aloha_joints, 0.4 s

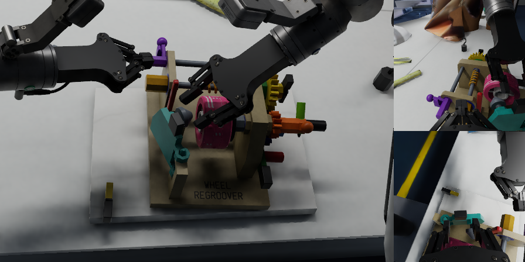R joints 90 27 -109 -69 60 0 61, 432 37 171, -25 73 -64, 95 33 0, 37. L joints -79 49 111 -72 -82 -23 -47, 518 95 168, 26 -94 -19, -96 -27 -1, 0. Camera 2 203 750, 55 -23 -81, -12 -97 19
[-1.375, 0.862, 1.945, -1.261, -1.440, -0.404, -0.820, 0.00, 1.564, 0.466, -1.894, -1.202, 1.041, -0.002, 1.067, 0.51]

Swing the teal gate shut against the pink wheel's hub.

[-1.327, 0.798, 1.933, -1.148, -1.456, -0.423, -0.867, 0.00, 1.561, 0.467, -1.894, -1.203, 1.043, 0.001, 1.064, 0.52]
